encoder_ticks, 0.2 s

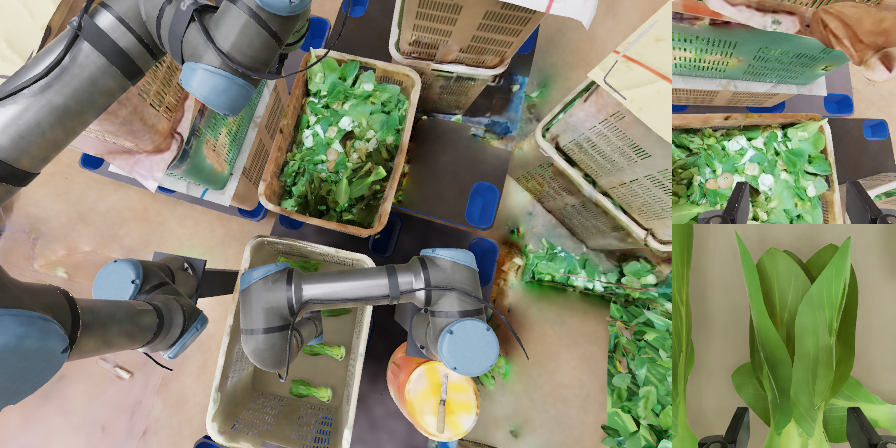R joints 14 -180 -97 13 88 196, 12 139 183, 0 9 -100, -100 3 0, 66. L joints -120 -98 -85 -71 117 -109, 522 71 1025, 45 29 -84, 89 -19 41, 65. Camera 99 -133 1533, 17 8 -98, 16 -99 -6
2211,1,946,2191,3044,4280,66,682,936,1077,1235,3378,809,65

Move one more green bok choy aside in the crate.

2210,-5,953,2189,3044,4280,66,682,936,1077,1235,3378,809,66
